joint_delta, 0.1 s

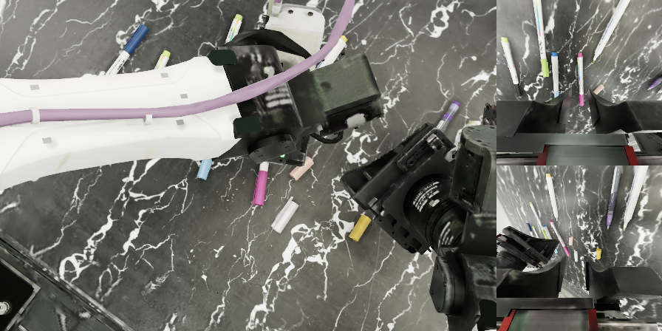R joints 31 104 69 -22 -15 42, 337 -37 84, 34 49 -80, -3 -85 -53, 38. L joints -37 115 84 -50 -20 -60, 328 89 47, 32 18 -93, 43 -90 -3, 32. Camera 178 -4 760, 15 12 -98, 58 -82 -2

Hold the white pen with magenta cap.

R501461451570457529499 L508508493525494498501
